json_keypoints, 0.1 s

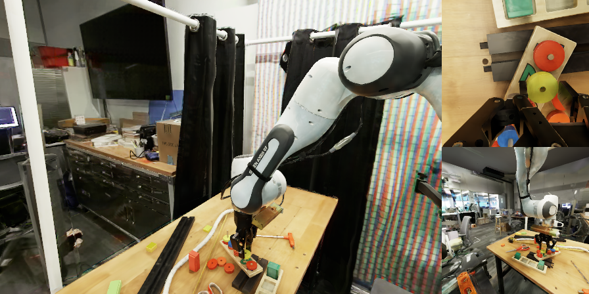R 545 -17 64, -7 3 -100, -12 99 4, 35. Camera 136 468 606, 71 -65 -25, -68 -74 -1
{"arm": {"points": [554.3, -20.8, 183.7, 548.9, -44.9, 63.1, 542.0, 10.0, 65.1]}}

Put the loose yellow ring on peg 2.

{"arm": {"points": [562.6, -24.1, 186.9, 554.7, -31.0, 67.0, 552.1, -11.0, 67.7]}}
